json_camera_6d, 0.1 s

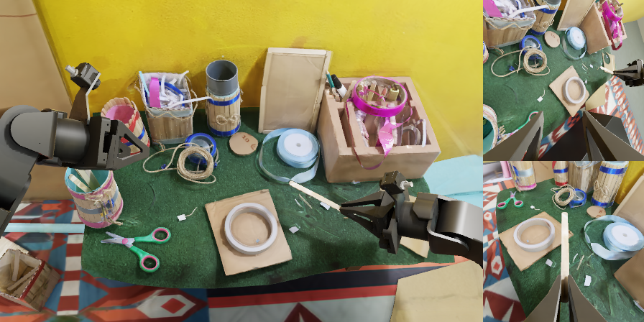R 183 83 721, -83 -9 56, 43 -74 51, 7. L -162 -14 622, 61 12 78, 79 0 -62, 42. Camera 738, 6 -54 -84
{"right": {"position": [0.183, 0.083, 0.721], "rotation": [-0.365, -0.663, -0.653, 0.431, -0.742, 0.513], "gripper": 0.007}, "left": {"position": [-0.162, -0.014, 0.622], "rotation": [0.074, -0.993, 0.094, 0.786, 0.000, -0.618], "gripper": 0.042}}

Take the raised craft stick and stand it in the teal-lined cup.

{"right": {"position": [0.151, 0.073, 0.692], "rotation": [-0.280, -0.638, -0.717, 0.431, -0.751, 0.500], "gripper": 0.001}, "left": {"position": [-0.139, -0.009, 0.618], "rotation": [0.056, -0.990, 0.133, 0.730, -0.050, -0.682], "gripper": 0.042}}
